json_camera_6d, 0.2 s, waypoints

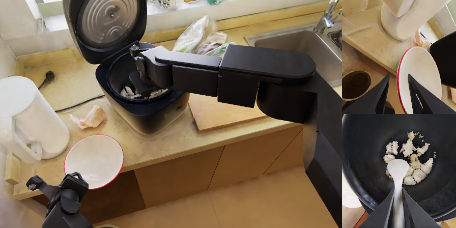R -76 -71 767, -20 37 91, 85 -40 35, 16. L -292 199 733, -21 -27 94, 59 -80 -9, 41. Camera 773, 0 -56 -83
{"right": {"position": [-0.076, -0.071, 0.767], "rotation": [-0.492, -0.839, 0.233, 0.848, -0.400, 0.349], "gripper": 0.016}, "left": {"position": [-0.292, 0.199, 0.733], "rotation": [-0.776, -0.539, -0.327, 0.594, -0.799, -0.095], "gripper": 0.041}}

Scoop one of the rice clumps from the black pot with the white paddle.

{"right": {"position": [-0.071, -0.074, 0.764], "rotation": [-0.497, -0.837, 0.230, 0.845, -0.407, 0.347], "gripper": 0.000}, "left": {"position": [-0.292, 0.199, 0.733], "rotation": [-0.776, -0.539, -0.327, 0.594, -0.799, -0.095], "gripper": 0.040}}
